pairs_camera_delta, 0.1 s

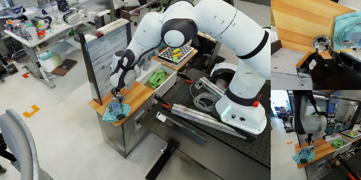R -124 21 1182, -13 64 76, -40 67 -63, 47. Camera 898, 0 -71 -70

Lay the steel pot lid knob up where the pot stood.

position x=+4 y=-7 z=-8 rotation rx=-2.5 ry=+2.4 rz=+1.7 grip=+1
